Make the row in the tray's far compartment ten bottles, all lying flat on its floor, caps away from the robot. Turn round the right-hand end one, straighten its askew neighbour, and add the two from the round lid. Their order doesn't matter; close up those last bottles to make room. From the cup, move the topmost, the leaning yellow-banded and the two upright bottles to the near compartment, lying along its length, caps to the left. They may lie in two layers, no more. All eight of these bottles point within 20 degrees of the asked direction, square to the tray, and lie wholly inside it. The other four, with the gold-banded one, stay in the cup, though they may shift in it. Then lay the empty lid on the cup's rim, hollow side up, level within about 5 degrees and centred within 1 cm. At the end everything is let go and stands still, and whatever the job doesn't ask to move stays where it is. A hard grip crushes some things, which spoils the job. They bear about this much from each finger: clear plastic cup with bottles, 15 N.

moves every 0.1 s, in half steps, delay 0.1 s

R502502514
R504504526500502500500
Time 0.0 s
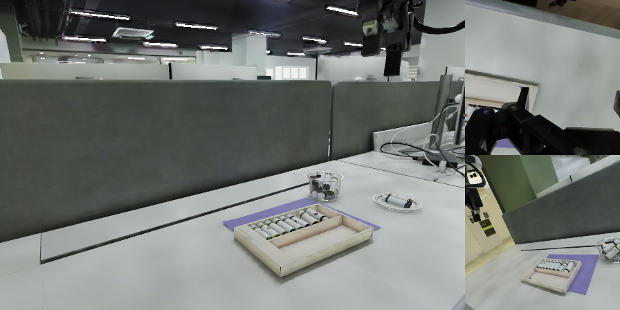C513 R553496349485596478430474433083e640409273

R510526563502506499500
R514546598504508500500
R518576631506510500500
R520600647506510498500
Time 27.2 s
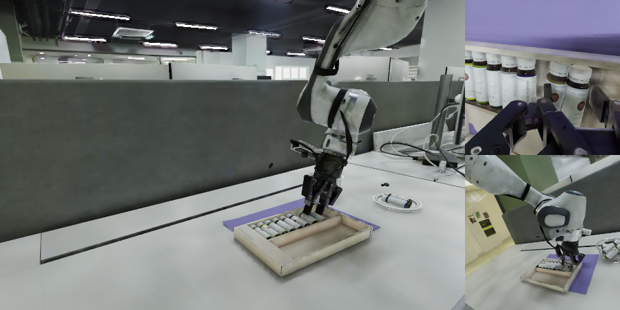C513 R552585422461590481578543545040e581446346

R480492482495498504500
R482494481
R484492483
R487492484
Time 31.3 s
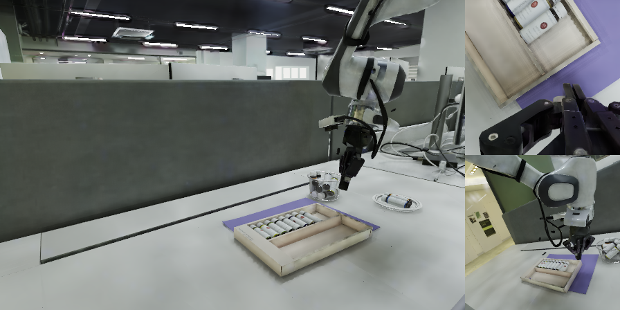C513 R577568428472595483502519598000e592434343

R604492544544372502500
R617492550545356499500
R595494544536388498500
R602494545534384499500
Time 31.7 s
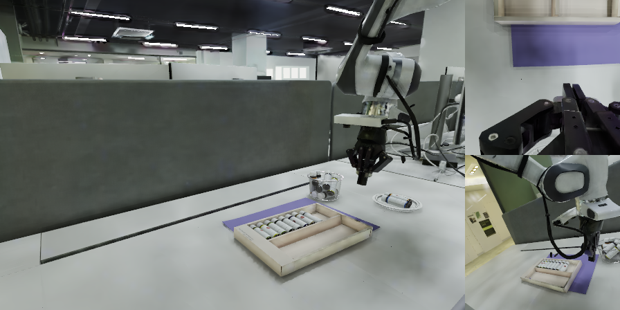C513 R592566433481597487445501584000e597432345

R610496548535370497500
R621502555534354493500
R595504544526386494500
R599508548525382492500
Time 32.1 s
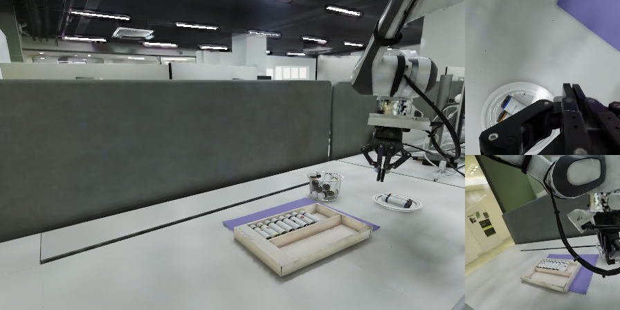C513 R608566438489599491407493536000e604432347

R594518551522378491500
R600528555522368489500
R580534548518392491500
R560538543514418492500
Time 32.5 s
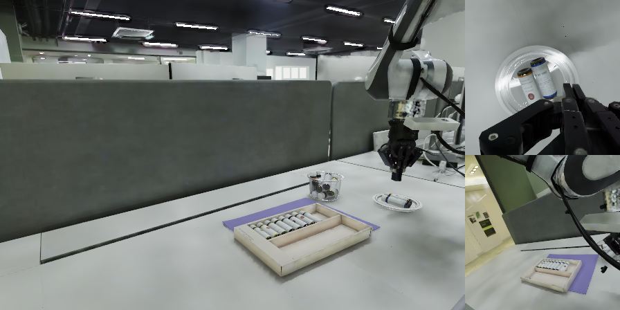C513 R621567441496600495403495478000e609432349

R533532539510450494500
R516524535509470494500
R510516535507482497500
R507512534507488497500
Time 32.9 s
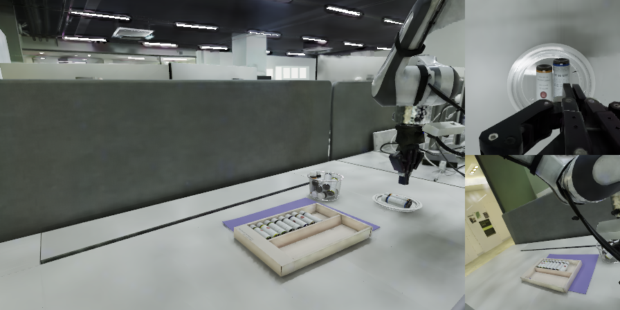C513 R626570442499600497411497455000e612433351

R512510534507492497500
R513510532507492497500
R511512528506494498500
R509510518
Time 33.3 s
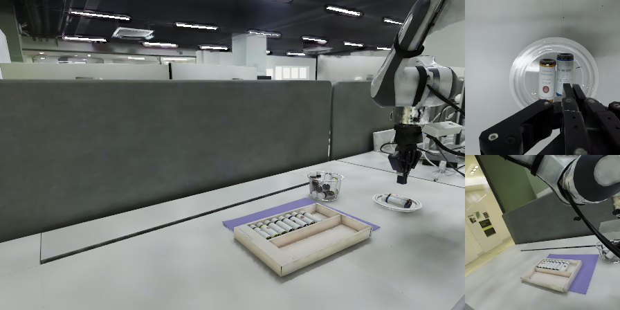C513 R626571444500600499412499452000e612434352

R504506511
R500502504
hold
R497496499
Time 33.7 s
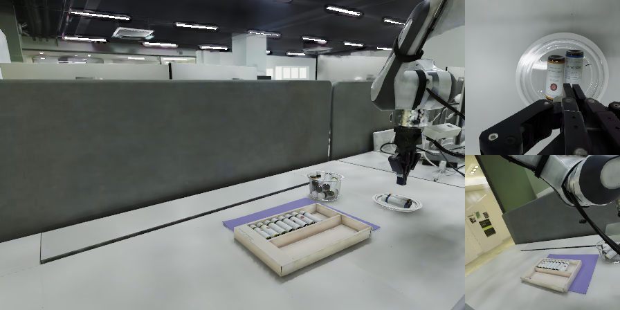C513 R627572447500600500413500451000e613436353

R499496496
R500496496
R500496496
R500496496
R500496496
R500496496
R500496496
R500496496
R500496496
R500496496
R500498496
R500498496
R500498496
R500500496
R499500496
hold
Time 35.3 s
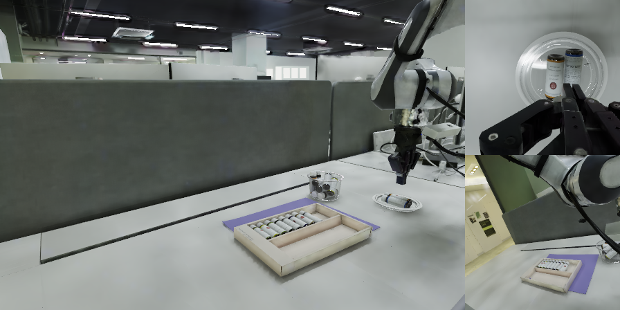C513 R627572446500600500413500451000e613436353

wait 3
R498508501
R499514503
R500532506
R500546511
R499546513
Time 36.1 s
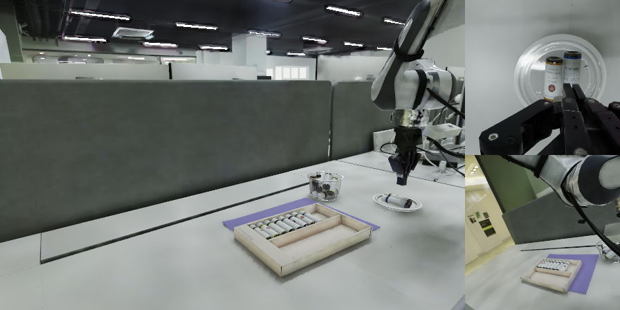C513 R627572446500600499413500451000e613436353

R499552518
R497552520
R497546525
R497540525
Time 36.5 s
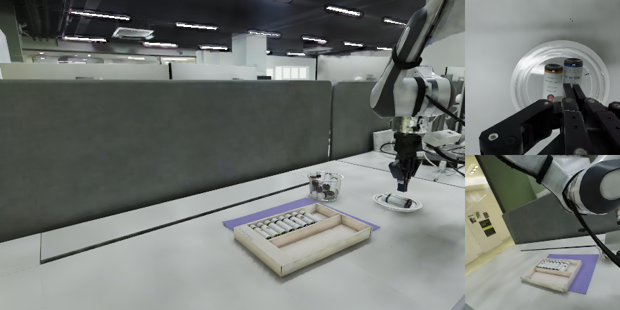C513 R627577444501600498413500450000e613438355

R498534527
R497528520
R497522514
R497520514
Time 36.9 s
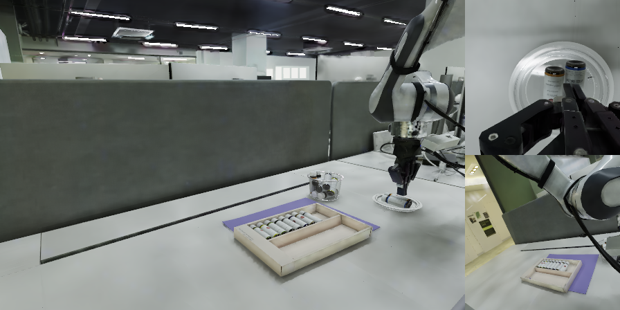C513 R627580444502600498413501450000e612440356

R497518514
R497518514
R497518514
R499518513
R498516512
R500512511
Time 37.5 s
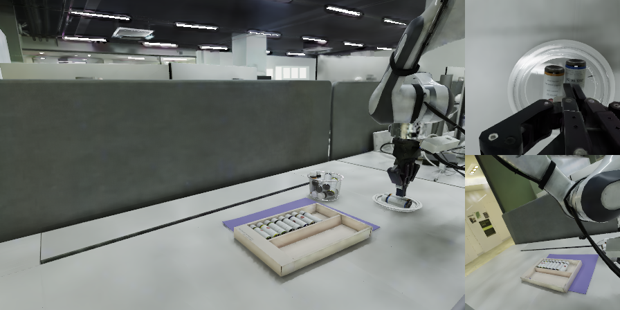C513 R627581445501600499413500451000e613440356

R500508511
R499504509
R500506506
R499508503
